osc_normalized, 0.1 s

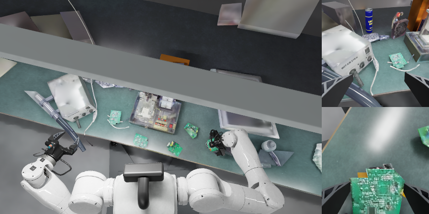R 227 -384 48, -2 26 -97, 97 25 4, 77. L 261 419 245, 78 -29 -56, -36 -93 -2, 90. Camera 52 -47 1344, 31 -1 -95, -2 -100 1

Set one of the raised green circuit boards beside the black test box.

[0.013, 0.030, 0.038, -0.019, -0.009, -0.089, -0.41, 0.000, 0.000, 0.000, 0.000, 0.000, 0.000, -1.00]
